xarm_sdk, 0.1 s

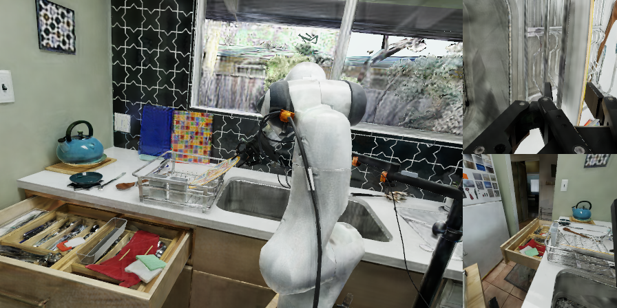R 501 -379 170, 59 35 -73, 62 39 68, 40. Camera -115 481 504, 58 -77 -27, -77 -63 11
arm.set_servo_cartesian([501.4, -378.8, 170.0, 136.8, 0.8, 121.2])
arm.set_gripper_position(389)

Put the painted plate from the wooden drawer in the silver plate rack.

arm.set_servo_cartesian([494.0, -380.0, 179.2, 136.6, 0.3, 121.1])
arm.set_gripper_position(444)
